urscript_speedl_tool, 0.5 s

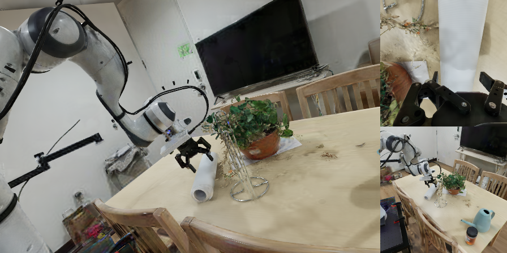R -99 369 866, 28 96 -6, -94 29 19, 84. Camera 422, -9 22 97, 92 40 0

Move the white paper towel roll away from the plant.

speedl(in_tool([0.000, 0.000, 0.030, 0.00, 0.00, 0.00]), a=5)
rq_move(0)
